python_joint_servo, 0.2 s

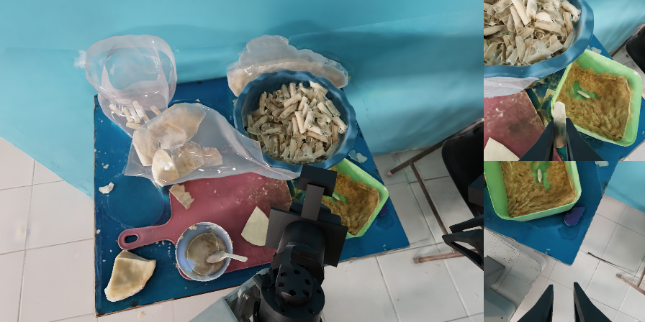R joints -47 -84 91 131 -81 -34 -25, 345 -273 143, 33 21 -92, 55 -84 0, 18. L joints -4 22 -48 -117 45 35 -40, 407 -66 122, 68 -37 -63, -34 -92 18, 10. Camera 287 66 581, 40 -4 -91, -4 -100 3
right.servo_j([-0.813, -1.472, 1.584, 2.286, -1.406, -0.592, -0.437])
right.gripper.move(0.018)
left.servo_j([-0.068, 0.388, -0.831, -2.045, 0.786, 0.612, -0.702])
left.gripper.move(0.010)

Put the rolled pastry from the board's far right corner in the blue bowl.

left.servo_j([0.040, 0.382, -0.775, -2.045, 0.895, 0.809, -0.668])
left.gripper.move(0.009)
